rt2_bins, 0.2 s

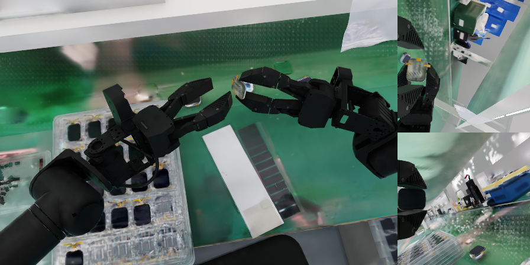R 452 -122 189, 59 80 -6, -40 23 -89, 35. L 448 -64 208, 32 -95 -7, -86 -32 41, 58. Camera 174 68 753, 35 -12 -93, -32 -95 0

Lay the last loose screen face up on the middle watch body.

0 133 120 116 82 96 109 188 136 138 103 175 137 138 205
